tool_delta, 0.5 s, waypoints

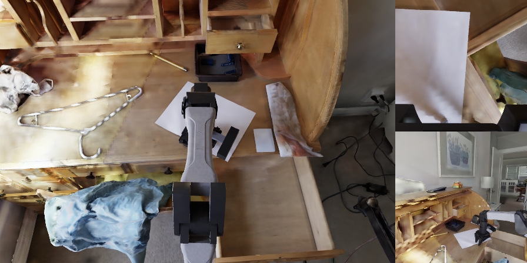R -30 727 373, 1 100 5, -46 5 -89, 37. Camera 912, 0 87 49, 100 0 0

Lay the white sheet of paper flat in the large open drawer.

R504497493499502500502
